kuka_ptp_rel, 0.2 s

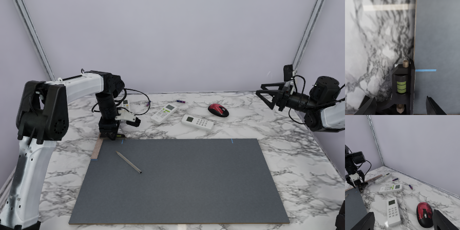R joints -5 108 49 59 -59 12, 453 -301 211, 60 80 1, 79 -59 -19, 67. L joints -17 138 117 -69 1 74, 444 256 35, 0 -1 -100, -100 4 0, 57. Camera -186 36 656, 76 -2 -65, -3 -100 -1

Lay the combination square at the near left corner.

R: GRIP(67.9)
L: PTP_REL {A1 -0.02, A2 -0.05, A3 -0.13, A4 0.07, A5 0.00, A6 -0.02}
L: GRIP(57.5)
